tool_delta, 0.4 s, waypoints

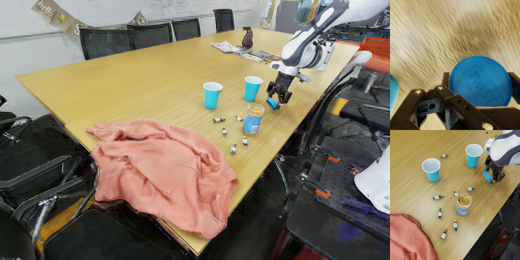R 425 490 890, -13 99 -5, 31 0 -95, 72. Camera 533, 3 60 80, 100 -5 0

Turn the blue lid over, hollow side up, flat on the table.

R497515490500455497459
